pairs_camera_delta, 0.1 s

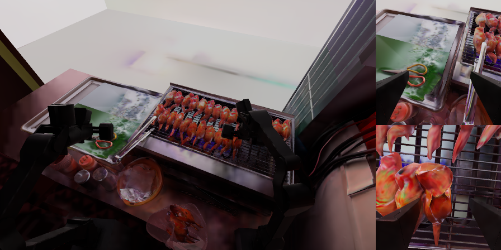R 249 70 791, 9 37 92, 96 21 -18, 66. L -363 7 674, 5 -19 98, 100 7 -3, 86. Camera 914, 0 -63 -78

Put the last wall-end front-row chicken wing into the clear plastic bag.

R: position x=+1 y=+6 z=+7 rotation rx=-0.1 ry=-0.2 rz=-0.1 grip=+1 | L: rotation rx=+0.0 ry=+0.0 rz=+0.0 grip=+1
